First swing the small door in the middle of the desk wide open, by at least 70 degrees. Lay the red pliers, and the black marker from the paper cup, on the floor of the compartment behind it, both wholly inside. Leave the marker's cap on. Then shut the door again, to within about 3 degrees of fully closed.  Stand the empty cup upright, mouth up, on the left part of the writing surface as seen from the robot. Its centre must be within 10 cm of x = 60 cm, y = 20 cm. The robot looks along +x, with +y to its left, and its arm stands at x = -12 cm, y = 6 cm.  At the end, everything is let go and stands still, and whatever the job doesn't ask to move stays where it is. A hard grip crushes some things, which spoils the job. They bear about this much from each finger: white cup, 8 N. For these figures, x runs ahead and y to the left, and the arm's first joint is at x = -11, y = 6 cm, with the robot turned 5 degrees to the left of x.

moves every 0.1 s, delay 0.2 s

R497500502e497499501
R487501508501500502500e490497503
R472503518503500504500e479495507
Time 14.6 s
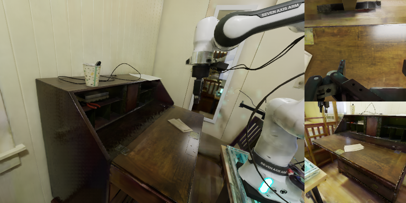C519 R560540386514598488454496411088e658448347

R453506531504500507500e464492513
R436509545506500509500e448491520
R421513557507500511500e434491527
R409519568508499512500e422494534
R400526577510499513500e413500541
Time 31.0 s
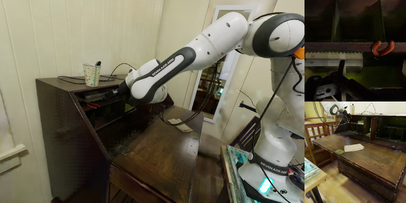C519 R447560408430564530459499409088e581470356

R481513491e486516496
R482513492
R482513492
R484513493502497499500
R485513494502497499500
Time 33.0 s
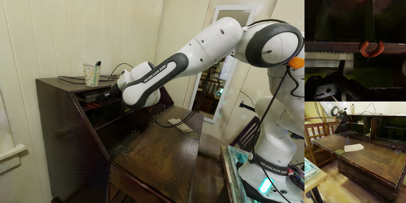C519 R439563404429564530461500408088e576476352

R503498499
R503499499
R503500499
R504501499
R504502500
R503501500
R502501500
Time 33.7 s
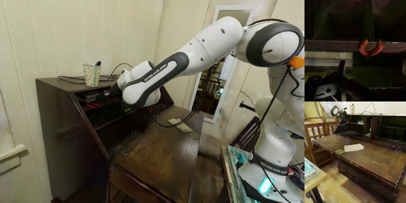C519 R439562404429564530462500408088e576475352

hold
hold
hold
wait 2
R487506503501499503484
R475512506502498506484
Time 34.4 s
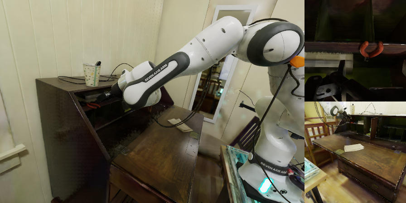C519 R440562404429564530462500408088e576476353

R467514510503498508486
R462516514504499509500
R462518516505499508500
R464518513505499508500
R467516510504499506500
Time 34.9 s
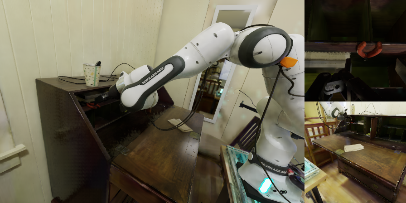C519 R435566405425560528464499407072e573480357

R470514509503500505500
R474511508502500505500
R478508506502500504500
R480509506501500504500
R481509507501500503500
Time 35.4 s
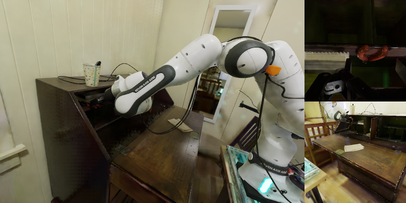C519 R428569407423557529465500406072e568487360

R481510507501501503500
R482512507
R484511505
R486510505
R488508505
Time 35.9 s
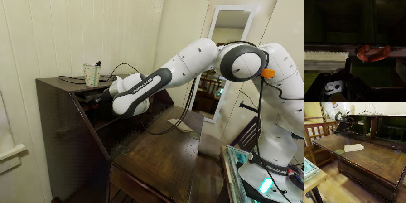C519 R425570408422556529465500406072e567490361

R489507505
R490507505
R491507504
R492507503
R493505502
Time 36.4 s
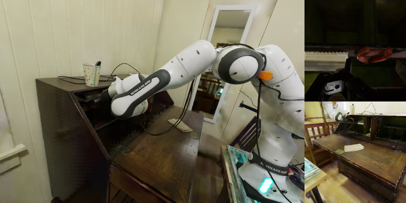C519 R424571408422555530465500406072e566492361

R495501500
R497499498
R500497498
R501498498
R502499499
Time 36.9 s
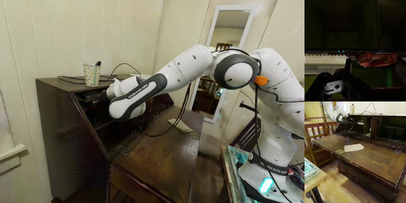C519 R422573409422554530464500407072e564496361

R503499500
R503500500
R503500500
R503500500
R503500500
R503500500
R503500500
R503500500
R503500500
R503499500
R502499500
R502499500
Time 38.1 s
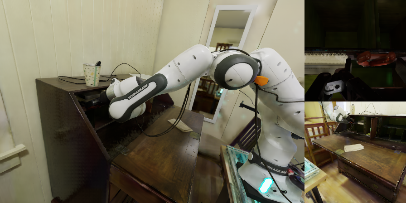C519 R422573409422554530464500407072e564495360

hold
hold
hold
hold
hold
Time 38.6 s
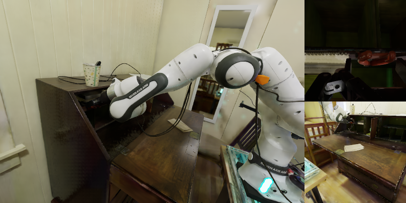C519 R423572409422555530464500407072e565495360

R499500499500499500460
R499500499500499500460
R499500500500500500460
R499499500500500500460
R499500499500500500460
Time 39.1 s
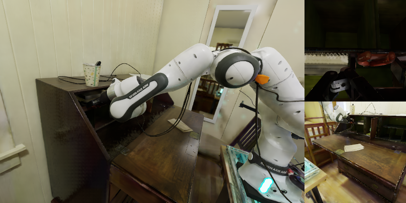C519 R423572409422555530464500407049e565495361

R499500499500500500460
R499500499500500500460
R499500499500500500460
hold
hold
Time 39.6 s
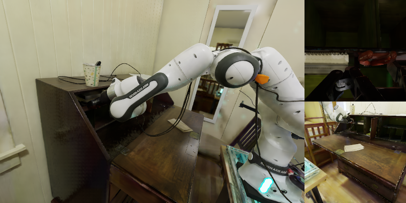C519 R423572409422555530464500407048e565494361

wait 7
R503496500
R507492498
R521491493500501499490
R535491488500501497490
R544491485500502496490
R552491483500502496490
R557491483500502496490
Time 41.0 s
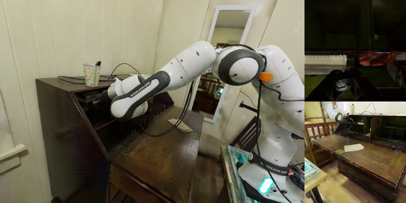C519 R427572405423557529464498407048e567490359

R560492483500502496490
R550492490501502497490
R551494498501502497490
R553496506501503497490
R556498512501504497490
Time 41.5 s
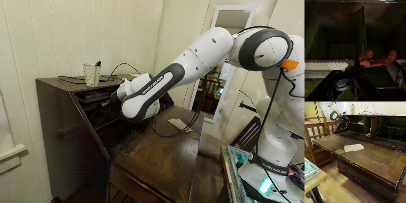C519 R442571399427561529461498408048e574478355

R552501523501504497490
R546502532501504498490
R539502541502505499490
R527498533502503500490
R523498532502502501490
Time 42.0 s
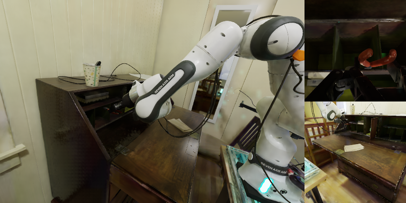C519 R458575407432566533455499411048e579472357

R520499532502502502490
R522500536501503502490
R518499530501503502490
R518499532501503502490
R518499532500503503490
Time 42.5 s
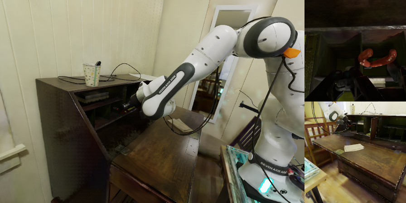C519 R466578420436567537451501413048e581471364

R520501536500504503490
R517499530500503503490
R518500532501503503490
R517501532501503503490
R519503536501504503490
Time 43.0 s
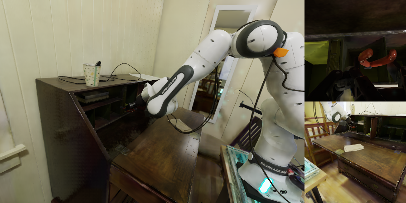C519 R473581433438568539447501415048e582471371

R515502530501503503490
R515503532501503503490
R515505534501504503490
R517507538501504503490
R513506531501503503490
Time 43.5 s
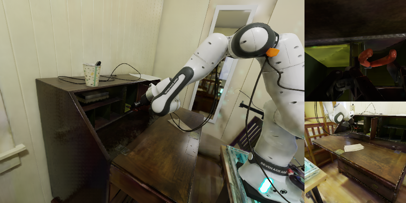C519 R480583445441569542443501418048e584471377

R511506534501503503490
R510507537501504504490
R509508542501505504490
R504505535501503504490
R495507538502504505490
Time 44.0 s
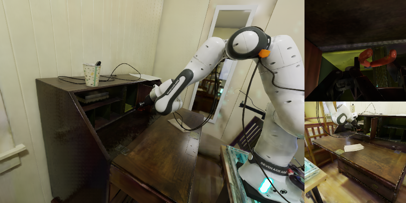C519 R488587457444570544438501421048e585473384

R488509541503504505490
R483511547503505506490
R484510539503503505490
R477511540504504505490
R469511540504504505490
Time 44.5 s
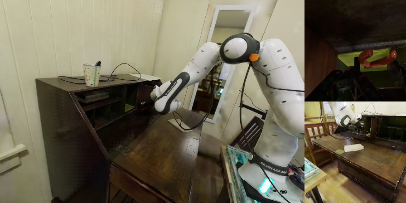C519 R488590469445569548434501425048e583479389

R462512542505504506490
R466510534504504505490
R463511533504504506490
R460512533505504506490
R456512537505504506490
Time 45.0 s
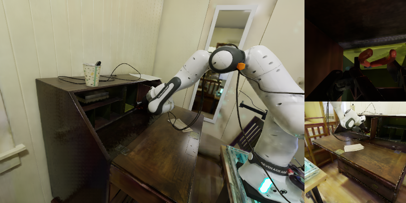C519 R480594480445565552431501427048e577490392

R463510531505503505490
R461511532505503505490
R460511533505503506490
R463510530505503505490
R463510529506502506490
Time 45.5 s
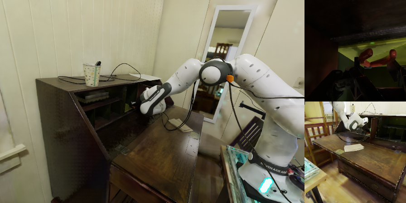C519 R469597488445562556428500430048e571503392

R466510525506501505490
R468510523505500505490
R474508518505500505490
R478506516504500504490
R481506514504500504490
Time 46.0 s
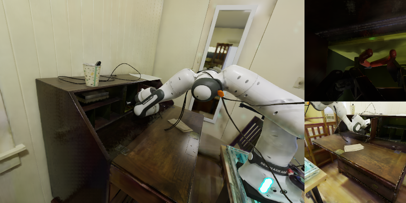C519 R459601495445559559427500431048e567518392

R482505512503499503490
R484504510503499503490
R486505509502499503490
R488506510502500503490
R489506510502500503490
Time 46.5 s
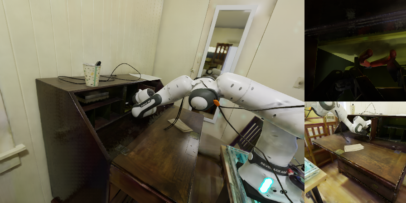C519 R455602498444557560428501431048e567527393

R491506510502500503490
R492505507502500503490
R494503506502500503490
R496502505502500503490
R497501505
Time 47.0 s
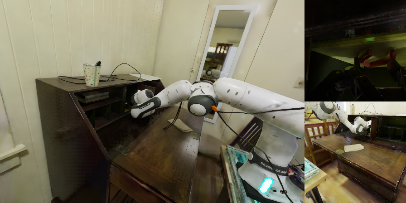C519 R453604499444557560427500431048e568533394

R498501505
R499501505
R499501505
R499501503
R500500502
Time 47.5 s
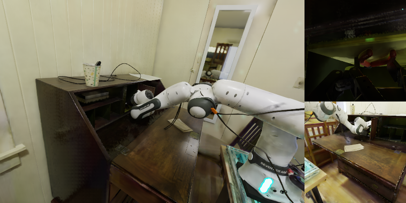C519 R452604500443555561427500431048e568536395

hold
hold
hold
hold
R501500499500500500514
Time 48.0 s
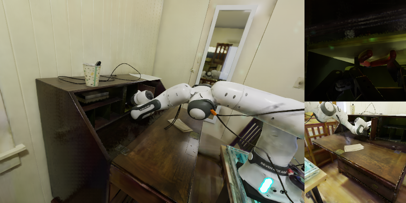C519 R452604501442555561427500431048e569538395

R501500499500500500514
R501500499500500500514
R501500499500500499509
hold
hold
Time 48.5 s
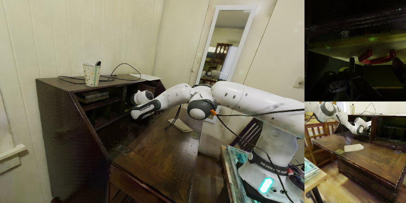C519 R452604501442554561427500431062e569538395

hold
hold
hold
hold
hold
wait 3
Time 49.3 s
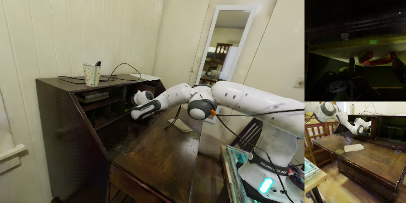C519 R452604500442554561427500431062e569537395

hold
hold
hold
hold
hold
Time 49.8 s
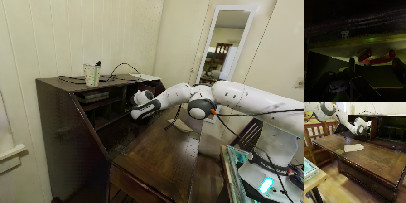C519 R452604500442555561427500431062e568537395

hold
hold
R508492494
R516483487
R524476477499498499500
R530473469497496497500
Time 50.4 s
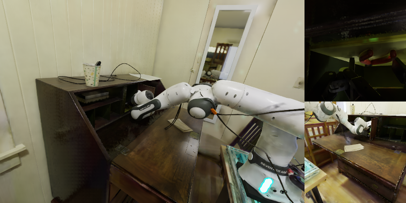C519 R453603500443554561427500432062e568532395

R533473464496495496500
R537472462495495495500
R538472459495494495500
R541472459495494494500
R534478470496495496500
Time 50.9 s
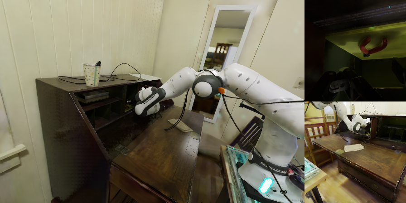C519 R462595491442558557430500429061e570510394

R535477472497495496500
R536476473497495496500
R538474472497495496500
R530477480498496498500
R528468472499495498500
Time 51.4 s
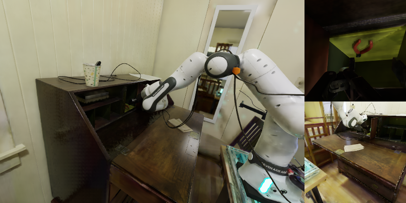C519 R472588479442565550435500424061e577489392

R527460464499493498500
R517451454499492499500
R508444449500491500500
R498441448501491501500
R490442449501491501500
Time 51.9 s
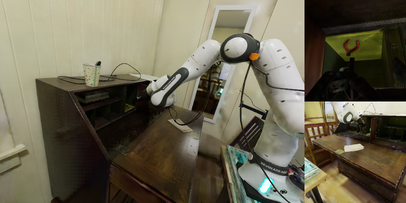C519 R478577463439567543442499419061e587474387

R483444451501491501500
R479445453502492501500
R475445457502492501500
R472446460502493502500
R468445463502493502500
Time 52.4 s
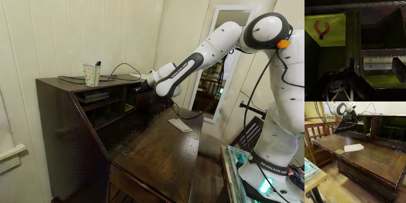C519 R471558441433565535453499412061e595462377

R465445466502493502500
R460445468502493502500
R455443470502493503500
R450443472502493504500
R447443472501493504500
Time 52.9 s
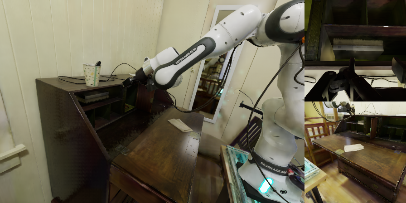C519 R461540422429564528463500407061e599457367

R446444473501493504500
R444443473501493504500
R457457486502495503500
R468472498502498502500
R478486509
